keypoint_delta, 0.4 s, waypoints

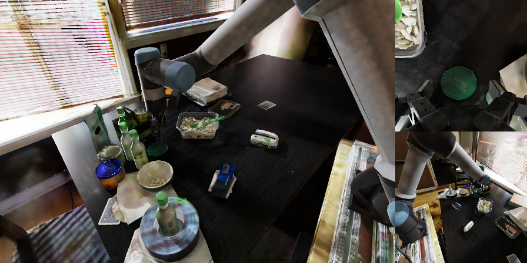R -154 445 596, 1 100 -1, -7 -1 -100, 85. Camera 542, -2 60 80, 100 4 0

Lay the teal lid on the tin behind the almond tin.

R498590503497499507501500497
